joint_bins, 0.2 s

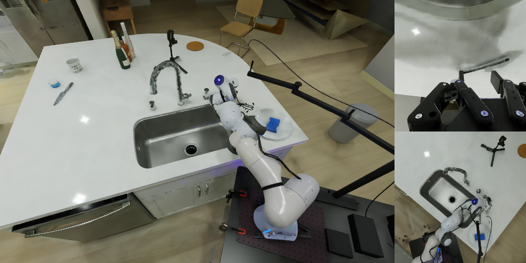R joints -37 77 -55 -52 24 141 51, 833 340 19, 62 -24 -75, 36 93 0, 50. Camera -308 298 978, 58 17 -80, 27 -96 0

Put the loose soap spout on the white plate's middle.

128 130 128 129 128 129 129 143
